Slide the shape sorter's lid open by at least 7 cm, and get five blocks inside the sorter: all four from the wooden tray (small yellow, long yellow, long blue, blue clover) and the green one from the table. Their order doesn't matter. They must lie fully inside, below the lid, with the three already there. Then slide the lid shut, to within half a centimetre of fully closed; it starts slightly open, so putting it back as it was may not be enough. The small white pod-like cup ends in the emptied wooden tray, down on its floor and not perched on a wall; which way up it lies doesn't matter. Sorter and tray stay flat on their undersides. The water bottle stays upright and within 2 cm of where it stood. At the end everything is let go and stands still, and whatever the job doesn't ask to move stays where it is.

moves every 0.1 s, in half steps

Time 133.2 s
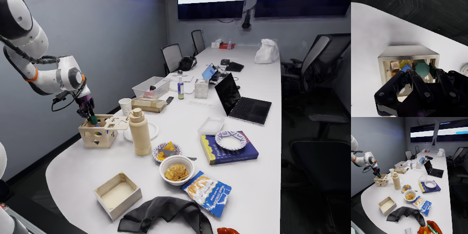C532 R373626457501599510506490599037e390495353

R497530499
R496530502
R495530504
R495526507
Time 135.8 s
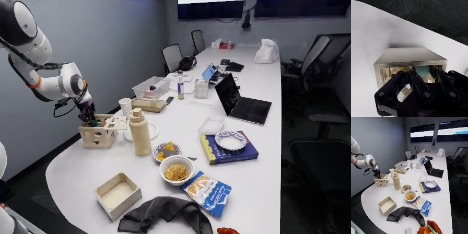C532 R372632457501599511506489599037e390499356

R503500496
R503500496498500501514
R503500496498500501505
R500500496498500501505
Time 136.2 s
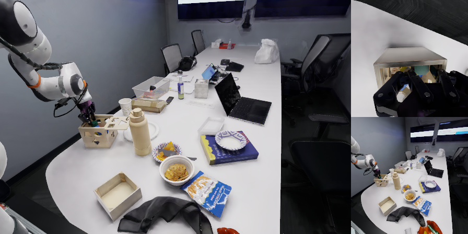C532 R373632457501599511506489599042e390499356

R500500496
hold
hold
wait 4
R502470490497498499500
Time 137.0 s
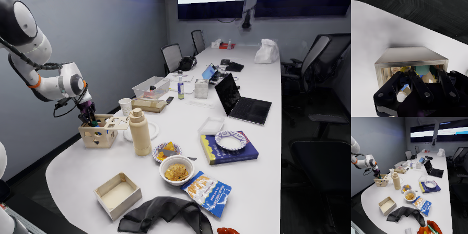C532 R373633456501599510507490599041e390499355

R503442479496498500500
R525404474494498501500
R548376470494498501500
R574394469494498501460
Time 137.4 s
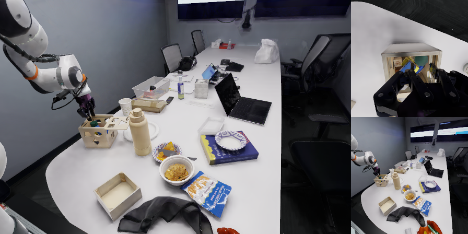C532 R376622455501600507507493599040e392493352

R592426469494496501460
R598460468495496503461
R572486474495496503471
R569496478495496503479
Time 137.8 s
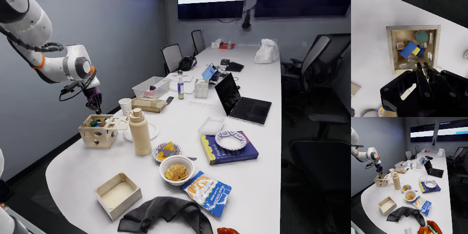C532 R390615452501600505508495600007e397487348

R569498482495494503488
R578494482495494503500
R565492487496494502500
R569504487496496502500
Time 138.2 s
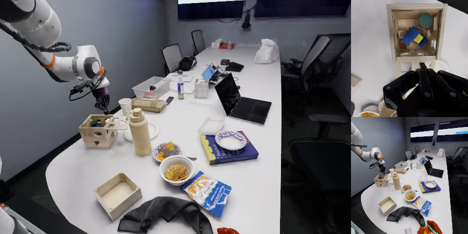C532 R401616450500600502508498600000e402487348

R569516487496496502500
R554518487496496502500
R532532493
R509544500
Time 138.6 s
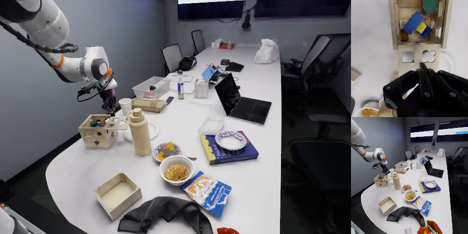C532 R409618448500600500508500600000e405487348

R491544504
R485540510
R484532517504496500500
R484526519504496500500
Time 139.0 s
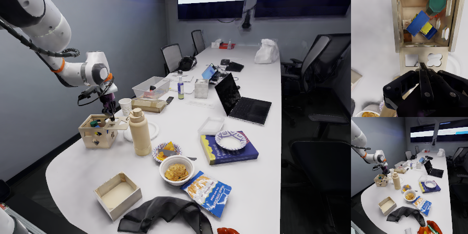C532 R408623446500600497507503600000e404490350

R485524520506496499500
R484524523506496499500
R484524523506498499500
R484526523506498499500
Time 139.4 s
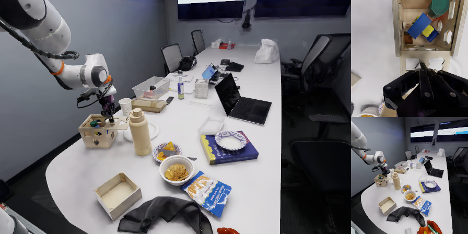C532 R406625446499600497506503600000e404491351

R489520523
R490520525
R490520525
R490518525
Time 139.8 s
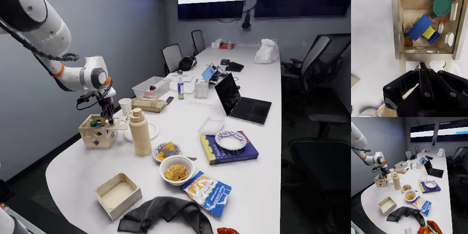C532 R405627446499600497506503600000e403492352

R487520524
R487522524
R487524524
R489524523
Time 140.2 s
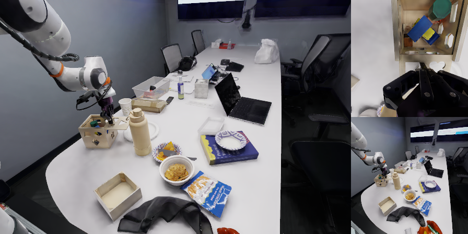C532 R404628446499600498505502600000e403492352

R489524523
R491524522
R491524522
R492524520
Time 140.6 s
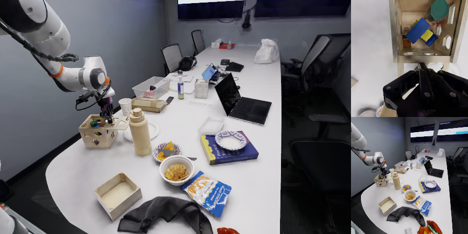C532 R403628447499600499505501600000e403492352

R498524514
R502524513
R504524509
R503524507
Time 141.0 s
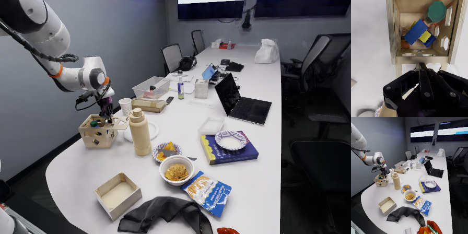C532 R403628448499600500506500600000e402493352

R503524505
R503524505
R504524505
R503524505
R503524505
R504524505
R504524505
R504524505
R494526505
R485528505
R472528507
R463528507
R457528507
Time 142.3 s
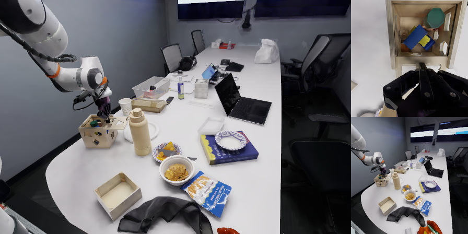C532 R399628449499600500506500600000e401493353

R452528507
R452528507
R454528506
R455528508
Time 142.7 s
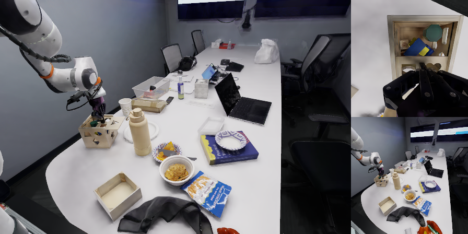C532 R391628449499600500506500600000e398493353

R457528507
R457528507
R457528507
R457528507
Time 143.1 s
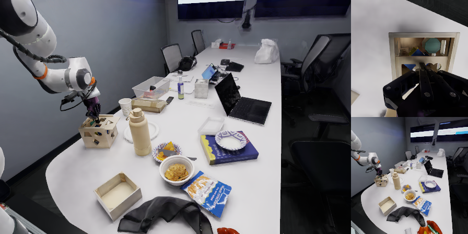C532 R384628449499600501506499600000e395494353

R457528507
R472528507
R474528506
R478528506
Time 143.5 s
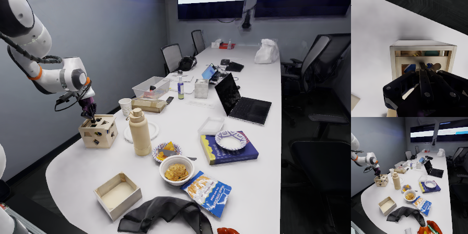C532 R378628450499600501506499600000e392494353

R481528507
R486528507
R487528506
R489528505
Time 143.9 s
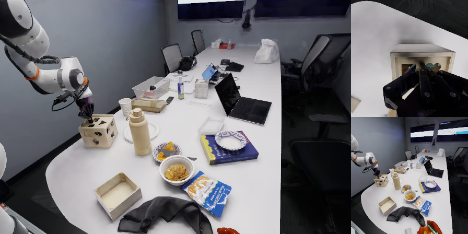C532 R375628450499600501506499600000e391495353

R489528505
R487528504
R489528505
R490528503
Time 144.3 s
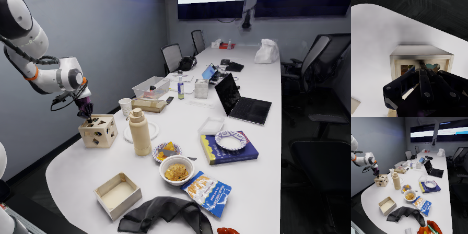C532 R373628451499600502506499600000e390495353

R493528499
R494528496
R496528495
R496528495
R496528495
R496528495
R496528495
R496528495
R496528495
R496528495
R496528495
R496528495
R496496495
R496464495
R507428477495502498500
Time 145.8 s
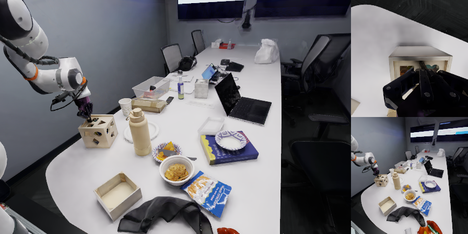C532 R372627452499600502506498600000e390495353

R519390457495506498500
R537394429494508501540
R553408403494510501540
R564436383492512502540
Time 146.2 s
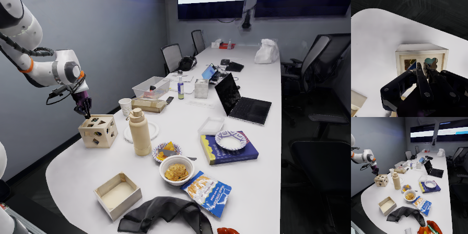C532 R375619447498600501510499600016e392489349

R556456395494510501540
R554466396496510502540
R553470397496510502539
R556472391497512504530
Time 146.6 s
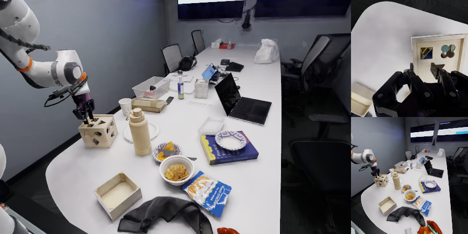C532 R382618435498600498515503599049e394482343

R547470409499510503522
R549468408499510503513
R551468402499510503505
R554468394499510503500
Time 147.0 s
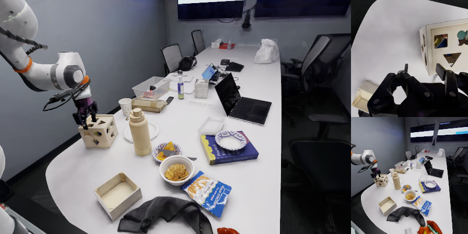C532 R388619425497600496521504598067e397477338

R545468409501508502500
R547468409501506502500
R549468403502508504500
R554472396500508504500
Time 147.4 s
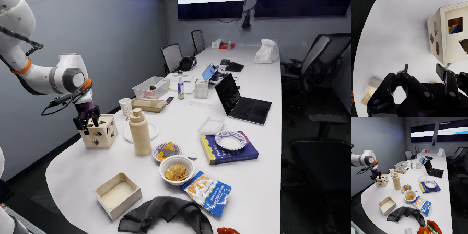C532 R394619415496600496527505596067e399473332

R546472411502506504500
R548470410502506504500
R549472408502506504500
R554472399502508504500
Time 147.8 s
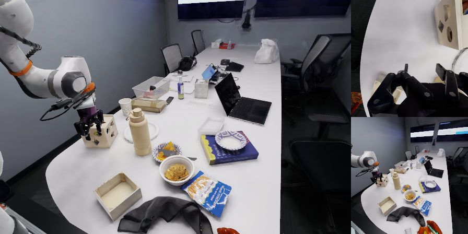C532 R401619405494600496533506594067e401470327

R545472414
R548472410502506504500
R550474410502506504500
R555476402502508504500
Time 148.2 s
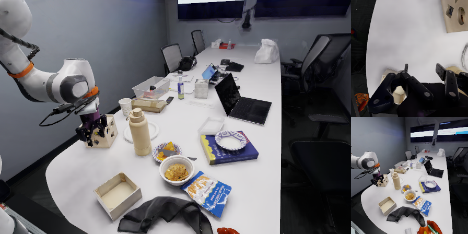C532 R408619395494600495539507592067e403467322

R544476417502506504500
R546474416502508504500
R547476413504508503500
R554476405504510503500
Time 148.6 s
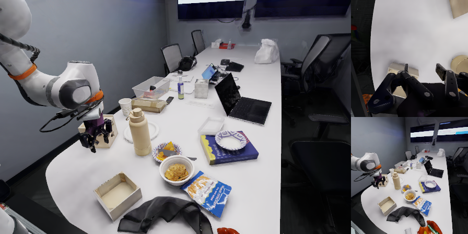C532 R415620385493600495545508589067e405465317

R543478419504508503500
R545478418504508503500
R547478418504510503500
R552480410504512503500
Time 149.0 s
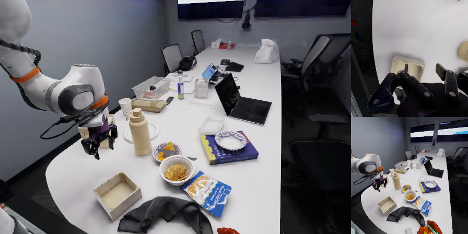C532 R423620376493600495553508585067e408463312

R543480424504508503500
R545480423504508503500
R547480422504510503500
R554482414503512501500
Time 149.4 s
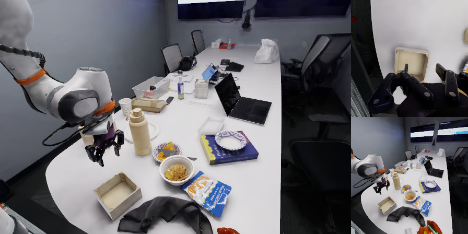C532 R431620367492600496560509580067e410462308

R542482426503508501500
R544482426503508501500
R546482425503510501500
R554484419502512499500
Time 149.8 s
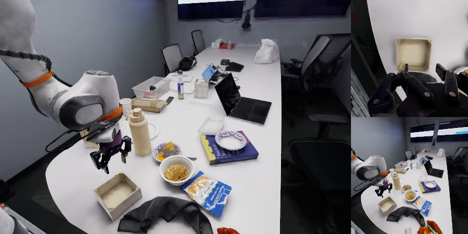C532 R439621358491600496567509573067e412461304

R542484431504508500500
R543486428504510500500
R543486428504510500500
R550488420502512499500
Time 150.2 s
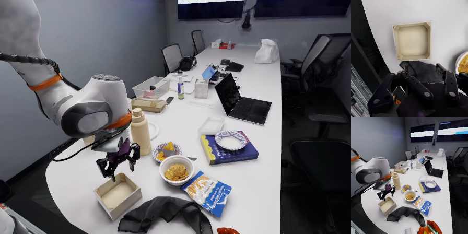C532 R448621349492600496574509566067e414461301

R539486433503508501500
R539486433503508501500
R540486432503510501500
R548488424503512501500
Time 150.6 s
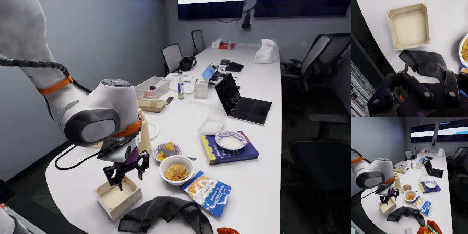C532 R457621340492600496580509559067e416461299

R536488436503508501500
R538490435503508501500
R540492434503510501500
R548492428502512499500
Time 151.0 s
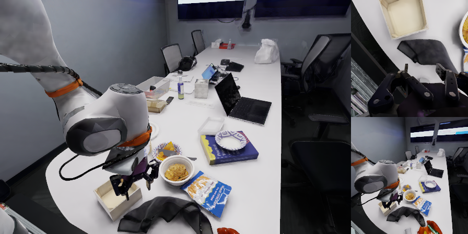C532 R465621331492600497586509551067e418461296

R540492441502508499500
R544496439500508500500
R548498437500508500500
R555500429500512500500
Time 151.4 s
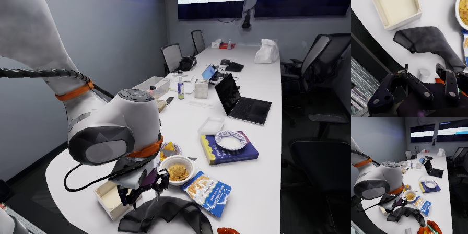C532 R473621323492600498590508543067e420461295

R543500442501508502500
R545502441501510502500
R547506440501512502500
R552510433501514502500
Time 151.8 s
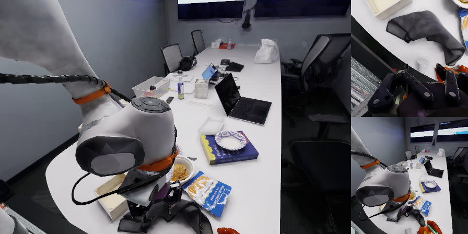C532 R481622314493600498594507534067e424462297

R540508445502510504500
R535524448500508504500
R526534457500506504500
R522540463502504504500
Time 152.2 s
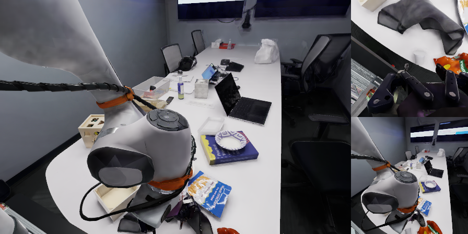C532 R488626306492600498596508526067e429465302

R519540466501502502500
R516534473501502502500
R507530483
R503524492
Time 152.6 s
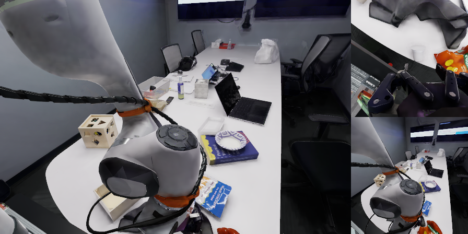C532 R491632302492600497597508522067e436469307

R497520499504496503500
R496516500504494503500
R494514501505494502500
R494514501505494502500
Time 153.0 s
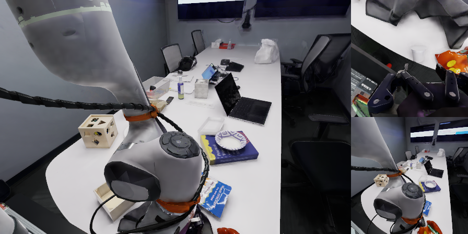C532 R491635301492600496597509522067e440472310

R494512501505496502500
R496504500505496502500
R496498502504496500500
R495494504504494500500
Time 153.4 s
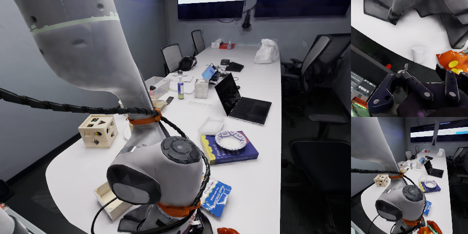C532 R491637301492600496597509522067e442474310

R494492505506494499500
R494490505507494501500
R493490503505494502500
R493490503505496502500
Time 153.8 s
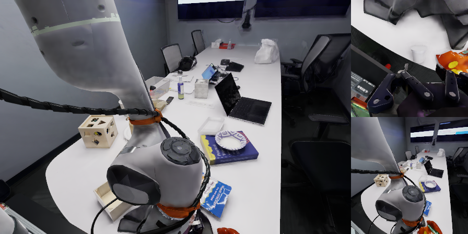C532 R491638301492600497597509523067e442474310

R494490505
R493490508
R492490506
R491492504
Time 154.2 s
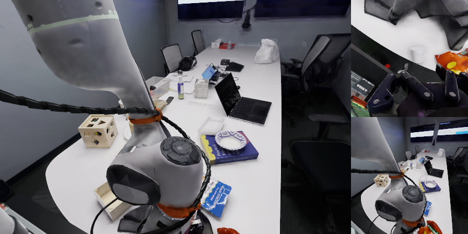C532 R492637301492600498597508524067e442473309

R490496503
R494498501
R496500500
hold
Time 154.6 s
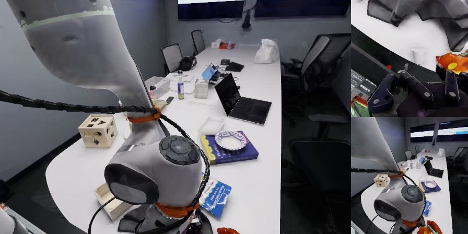C532 R490636302491600499597509524067e441472308

hold
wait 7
R504530498499498498500
R505558502499496498500
R507558501
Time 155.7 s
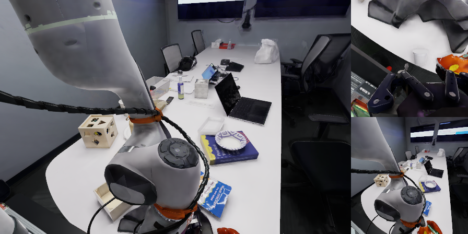C532 R490638302491600500596509525067e443473309

R509572496497496499500
R511574495496496497500
R512568497
R509564496
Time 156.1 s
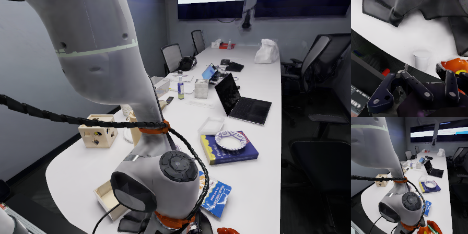C532 R489646302490600500596510526067e450479310

R509558496
R510550497
R510544497
R510540497
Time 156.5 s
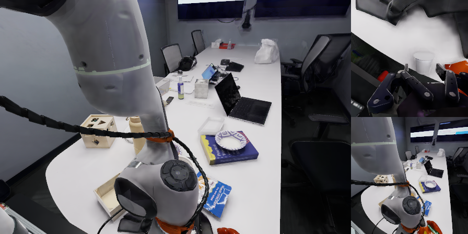C532 R489652302490600500596510526067e456484310

R508536498
R508534498
R506534499
R506530499
